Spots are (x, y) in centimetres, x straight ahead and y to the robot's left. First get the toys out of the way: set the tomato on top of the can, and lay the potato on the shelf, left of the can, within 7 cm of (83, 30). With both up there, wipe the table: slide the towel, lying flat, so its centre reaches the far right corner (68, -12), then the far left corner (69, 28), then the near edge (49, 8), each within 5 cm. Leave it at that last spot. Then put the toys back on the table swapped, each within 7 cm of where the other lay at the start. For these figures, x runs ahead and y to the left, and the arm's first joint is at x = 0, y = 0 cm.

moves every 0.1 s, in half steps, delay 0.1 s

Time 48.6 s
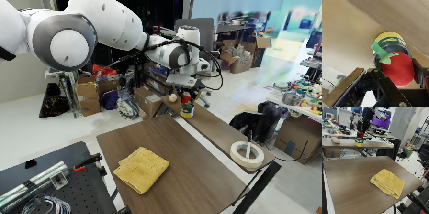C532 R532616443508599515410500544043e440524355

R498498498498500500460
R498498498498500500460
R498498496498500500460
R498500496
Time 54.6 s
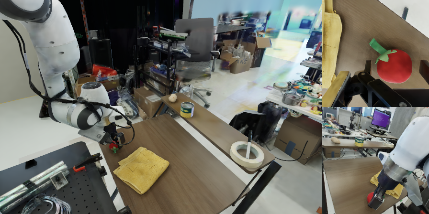C532 R444661416508599515410500544075e415502362

hold
hold
R497466494
R495434488
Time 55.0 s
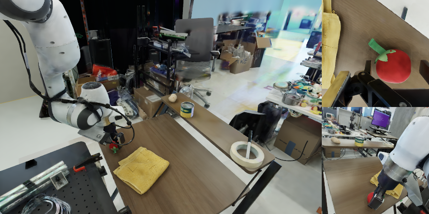C532 R443661416507599515410500544075e415500360

R512408499502500498500
R529392509
R555394530502498498500
R577404548502498498500
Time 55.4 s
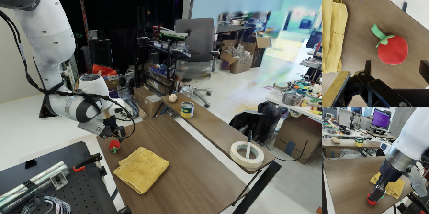C532 R447648419509598518411500545075e414494355

R593418565504496498500
R603432578504494498500
R607444585506492497500
R608452591506492497500
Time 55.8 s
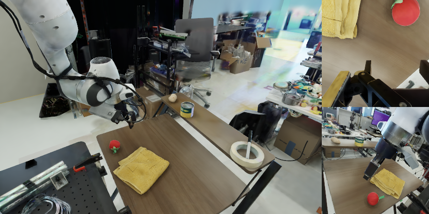C532 R461635429511597522411500545075e416491349

R609458595508492497500
R609466601508492497500
R610474605510492497500
R610480607510492497500
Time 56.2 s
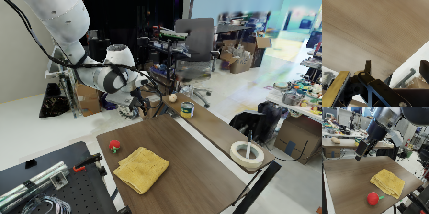C532 R477625441514595528410501544075e421493348

R612484609510492497500
R612486611508492497500
R613488615508492499500
R613488617508492499500
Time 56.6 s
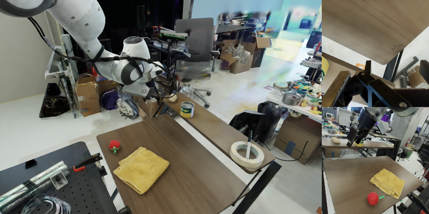C532 R494619454517593533409501542075e427501351

R609496615508494499500
R604502612508494499500
R585518598506494501500
R567528585504494502500
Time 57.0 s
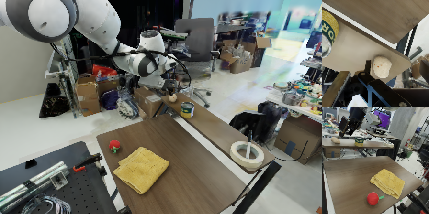C532 R509615466519591537409502542075e432512355

R541532564502494502500
R521528546502494502500
R506524534500492502500
R497518524498492502500
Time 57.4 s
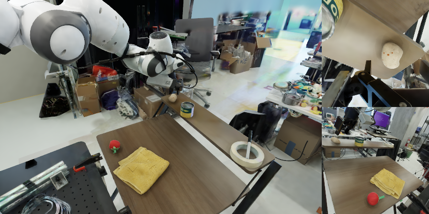C532 R515617472519590538409501542075e435521358

R494514521498494502500
R492514517498494502500
R494512515
R495508511
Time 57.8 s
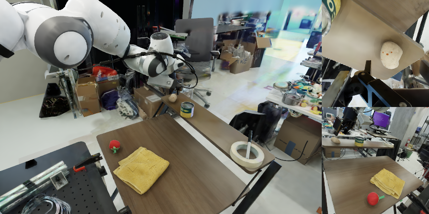C532 R514619473518591538408501540075e436523359

R499504506
hold
R502498498
R502498496
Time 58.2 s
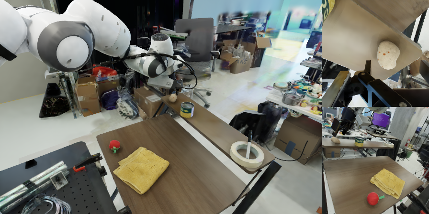C532 R514619475517591539408500539075e435525360

R502498496
R502498496
hold
hold
